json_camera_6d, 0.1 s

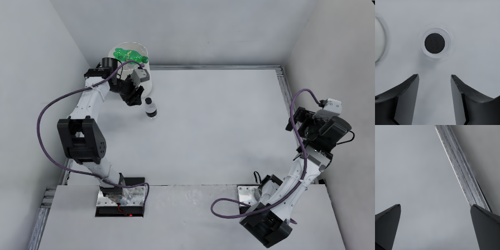R 447 -12 796, 26 -58 77, 95 29 -10, 88. L -223 -120 927, 55 8 83, 51 76 -41, 42. Camera 956, 0 -48 -88
{"right": {"position": [0.447, -0.012, 0.796], "rotation": [0.166, -0.757, -0.631, 0.951, 0.292, -0.099], "gripper": 0.088}, "left": {"position": [-0.223, -0.120, 0.927], "rotation": [0.662, -0.648, -0.377, 0.511, 0.758, -0.406], "gripper": 0.042}}

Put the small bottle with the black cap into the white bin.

{"right": {"position": [0.447, -0.011, 0.796], "rotation": [0.165, -0.758, -0.631, 0.951, 0.291, -0.100], "gripper": 0.088}, "left": {"position": [-0.224, -0.118, 0.933], "rotation": [0.660, -0.655, -0.369, 0.512, 0.751, -0.418], "gripper": 0.042}}
